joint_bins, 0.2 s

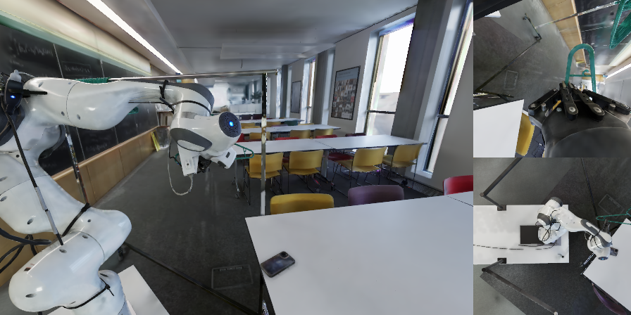R joints -57 -38 26 -140 70 79 -23, 408 82 484, 23 82 -53, 19 49 85, 8. Camera -22 -540 721, 70 66 -29, 68 -73 -3

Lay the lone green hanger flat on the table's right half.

125 127 127 123 118 134 123 0
